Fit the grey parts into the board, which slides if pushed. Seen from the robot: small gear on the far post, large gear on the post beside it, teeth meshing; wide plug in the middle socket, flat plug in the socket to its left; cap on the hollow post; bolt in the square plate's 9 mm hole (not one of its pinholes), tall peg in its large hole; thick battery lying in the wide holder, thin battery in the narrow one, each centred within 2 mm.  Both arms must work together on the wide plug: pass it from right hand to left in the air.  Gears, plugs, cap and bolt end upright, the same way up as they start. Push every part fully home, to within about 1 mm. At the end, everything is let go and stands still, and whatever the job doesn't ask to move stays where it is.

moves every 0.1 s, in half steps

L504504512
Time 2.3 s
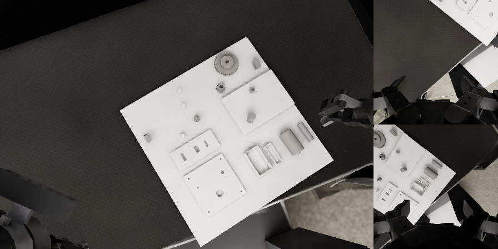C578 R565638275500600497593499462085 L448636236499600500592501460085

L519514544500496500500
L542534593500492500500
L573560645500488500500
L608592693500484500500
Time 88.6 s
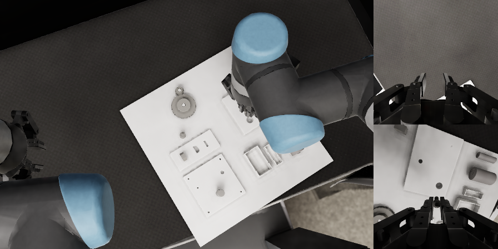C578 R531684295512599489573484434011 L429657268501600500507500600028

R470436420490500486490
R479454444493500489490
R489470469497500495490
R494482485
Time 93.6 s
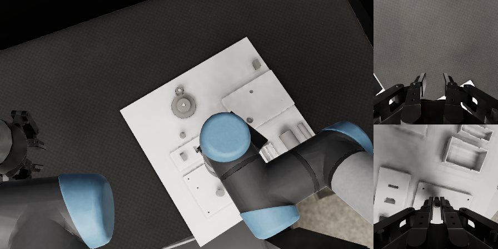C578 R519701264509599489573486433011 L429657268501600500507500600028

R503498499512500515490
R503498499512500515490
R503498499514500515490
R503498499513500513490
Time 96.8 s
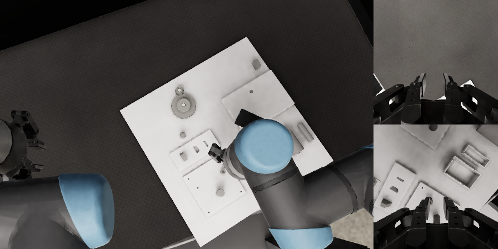C578 R525692266499600498591500458023 L429657268501600500507500600028

R554452527503432499500
R554454527503432499500
R555456529502430501500
R555456529502430501500
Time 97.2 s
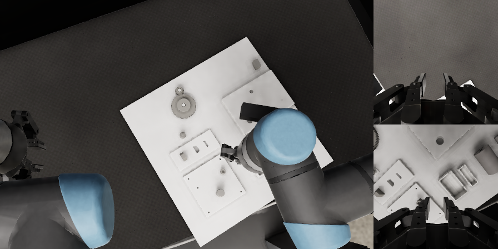C578 R531686269500600498599500486023 L429657268501600500507500600028

R555456529502430501500
R555456529502432501500
R558458528503432499500
R558458528503432499500
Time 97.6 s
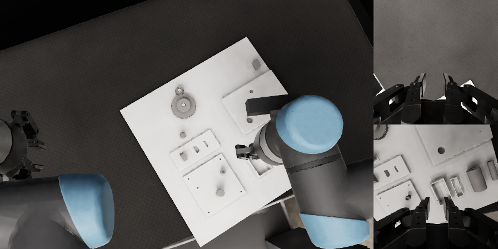C578 R538681272500600499599500515023 L429657268501600500507500600028

R558458528503432499500
R558458528503430499500
R557458530502430501500
R545468524500448500500
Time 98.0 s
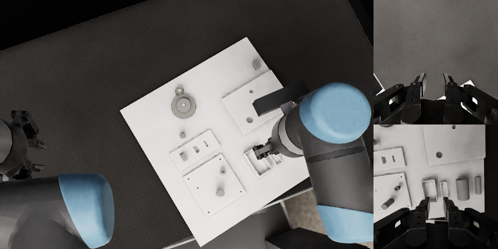C578 R545677275500600500591500542023 L429657268501600500507500600028

R532478517500464500500
R518486510500480500500
R508492507500490500500
R505496504
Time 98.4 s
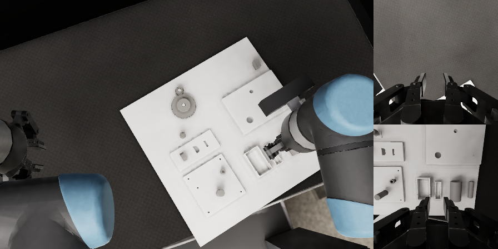C578 R548675276500600499585500552023 L429657268501600500507500600028

R503498503
R501498503
hold
hold
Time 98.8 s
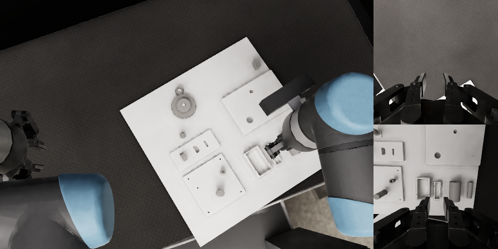C578 R548674277500600499585500553023 L429657268501600500507500600028

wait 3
R511516510
R545556534
R588606559
R629650569
R650668563
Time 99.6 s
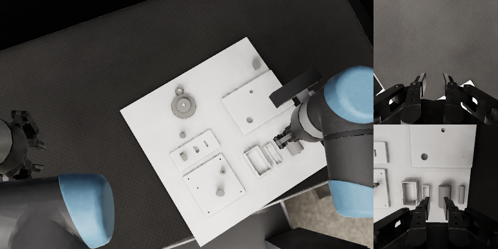C578 R556684283500600500585500553023 L429657268501600500507500600028

R635648544
R600608523
R563568509
R534538501
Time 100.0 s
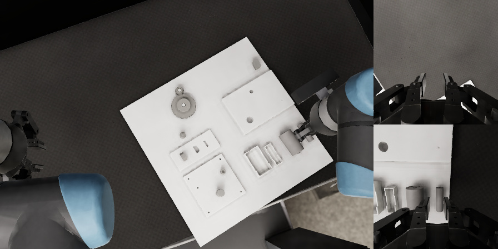C578 R570698288500600500585500553023 L429657268501600500507500600028

R516520497
R508512496
R503508497
R501504498
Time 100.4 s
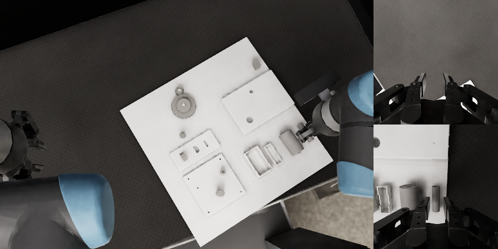C578 R571700288500600500585500553023 L429657268501600500507500600028

hold
hold
hold
R498498499
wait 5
R499508502
R499526502
R500536500
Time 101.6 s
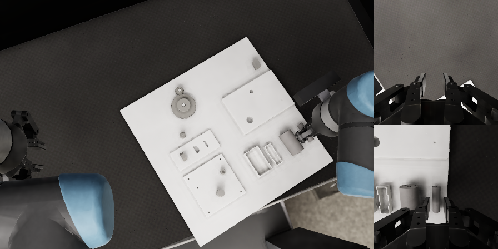C578 R571701288500600500585500553023 L429657268501600500507500600028

R500534500
R501526498
R501518498
R501512498
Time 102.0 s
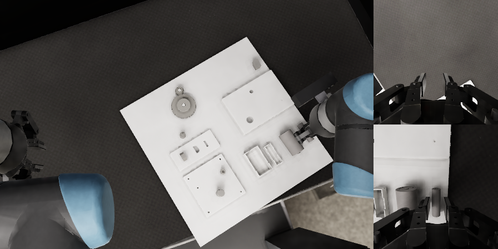C578 R571704288500600500585500553023 L429657268501600500507500600028

R499508497
R499506497
R501504498
hold
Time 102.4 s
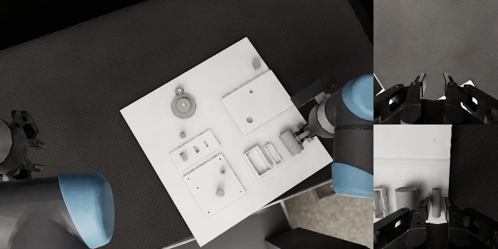C578 R571705288500600500585500553023 L429657268501600500507500600028

hold
hold
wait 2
R500500500500500500477
R500500500500500500477
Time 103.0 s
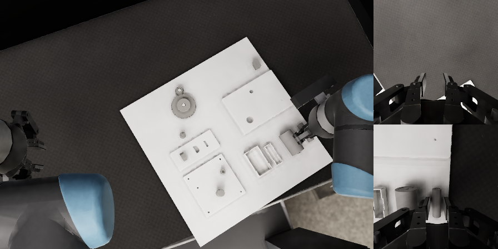C578 R571705287500600499585500553023 L429657268501600500507500600028

R500500500500500500477
hold
R501496498500500500487
R501496498500500500487
R501496498500500500487
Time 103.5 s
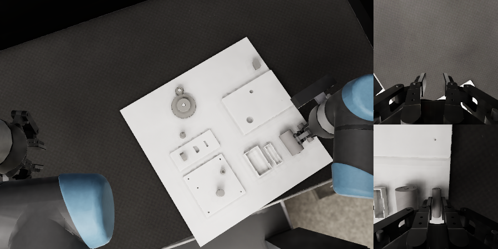C578 R571705287500600499585500553014 L429657268501600500507500600028

hold
hold
hold
hold
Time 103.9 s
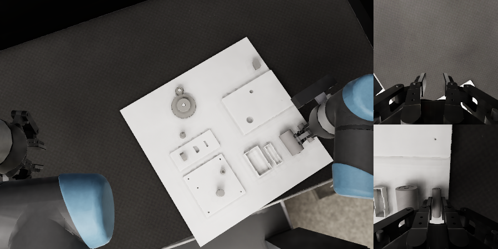C578 R571705287500600499585500553014 L429657268501600500507500600028

R500494500
R499490502
R484450490497502497490
R468412481491502495490
R441388463488504492490
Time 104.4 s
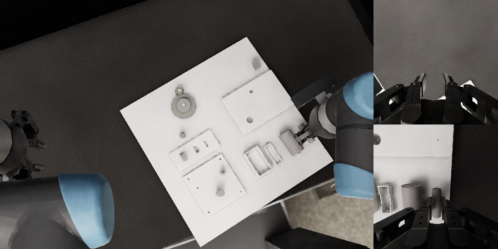C578 R570700286501600498585500552014 L429657268501600500507500600028

R416378448486504491490
R427404454488502492490
R444434466492502493490
R467462480
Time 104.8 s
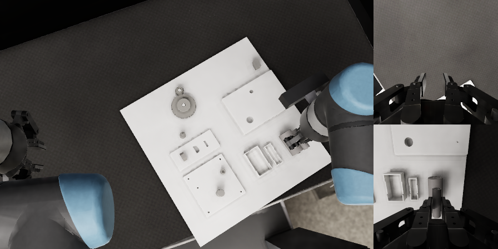C578 R562688280504600492586500551014 L429657268501600500507500600028

R482480492
R492490499
R496494501
R497496503
